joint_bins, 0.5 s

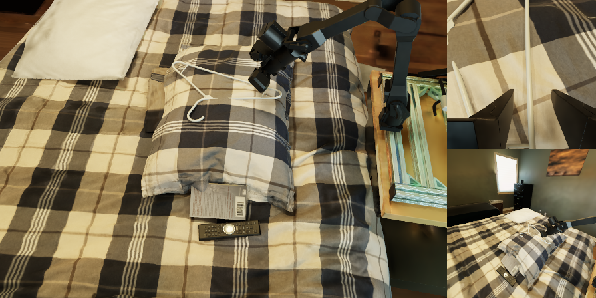R joints -6 104 64 -15 6 8, 444 -68 238, 56 -17 -81, -29 -96 1, 37. Camera 381 857 1084, 11 -59 -80, -98 -18 0

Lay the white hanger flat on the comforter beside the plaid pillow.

128 131 125 134 128 128 115
